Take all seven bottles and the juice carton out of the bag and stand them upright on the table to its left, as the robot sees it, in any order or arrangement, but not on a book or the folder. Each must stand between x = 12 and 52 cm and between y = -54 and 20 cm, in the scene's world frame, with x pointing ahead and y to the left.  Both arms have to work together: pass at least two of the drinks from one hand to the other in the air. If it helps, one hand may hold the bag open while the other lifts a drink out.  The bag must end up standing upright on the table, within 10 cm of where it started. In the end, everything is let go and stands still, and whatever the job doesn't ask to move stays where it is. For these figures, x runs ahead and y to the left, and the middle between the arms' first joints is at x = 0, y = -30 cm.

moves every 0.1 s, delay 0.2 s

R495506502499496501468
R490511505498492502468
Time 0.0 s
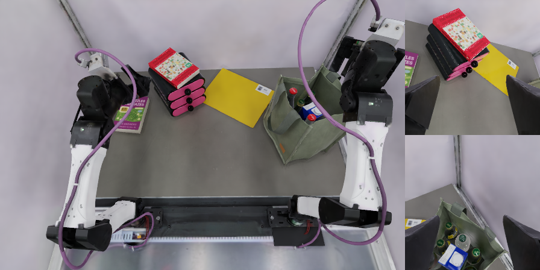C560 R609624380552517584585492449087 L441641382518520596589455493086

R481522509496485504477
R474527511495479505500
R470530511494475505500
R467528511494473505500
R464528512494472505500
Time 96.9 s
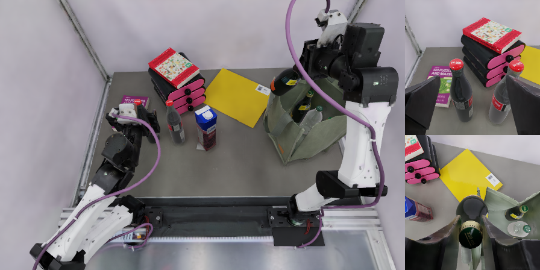C560 R565627381471545585595505530027 L441657366501494600600500499085

R462437500528500504490
R460440502526499506490
R466450507524501507490
R473459514521503508490
R478464519520505508490
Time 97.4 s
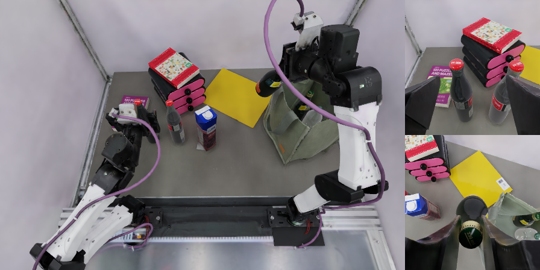C560 R551627378466545583593501538027 L441657366501494600600500499085

R480468518520504508490
R478470520520503510490
R477474521519502510490
R484460516521503512490
R485458516522502513490
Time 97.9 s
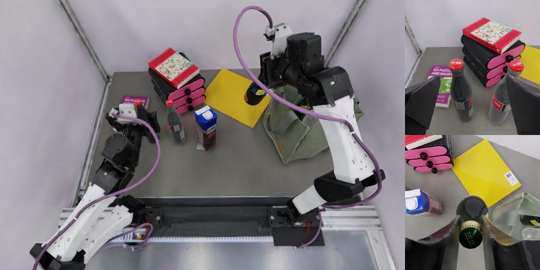C560 R541640381468553578592498539027 L441657366501494600600500499085

R484461518522502513490
R481472521520502512490
R485465516520502512490
R484464516521502513490
R484465519521502513490
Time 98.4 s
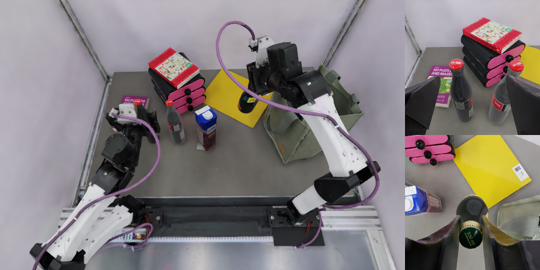C560 R536652384469559574591497541027 L441657366501494600600500499085

R481473522520502513490
R484464518520502513490
R484466519520502513490
R482470522519502512490
R480480525518501512490
